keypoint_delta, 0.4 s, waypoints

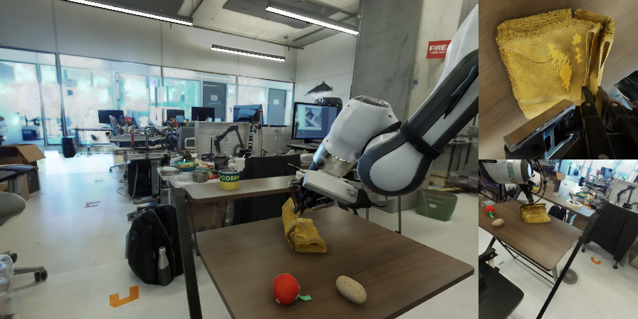R 181 256 634, -26 87 42, -94 -33 9, 9. Camera 359, 1 18 98, 100 -3 0

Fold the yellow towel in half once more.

R577506473453487498472486496
